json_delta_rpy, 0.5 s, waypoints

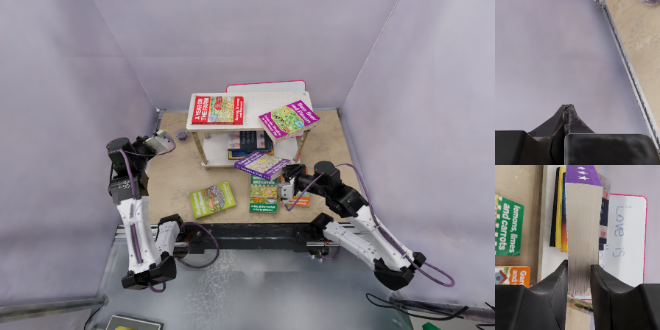R 184 -134 272, 49 78 -39, 54 8 84, 20. L 246 401 353, 90 22 -37, -23 -50 -84, 0. Camera -176 -3 952, 49 1 -87, 0 -100 -1

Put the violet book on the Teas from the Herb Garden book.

{"right": {"position": {"x": 10.7, "y": 13.7, "z": -1.4}, "rotation": {"roll": 2.8, "pitch": -5.3, "yaw": 5.4}, "grip": 0.00}, "left": {"position": {"x": -6.0, "y": -48.6, "z": -27.4}, "rotation": {"roll": -19.9, "pitch": -0.7, "yaw": 2.4}, "grip": 0.15}}
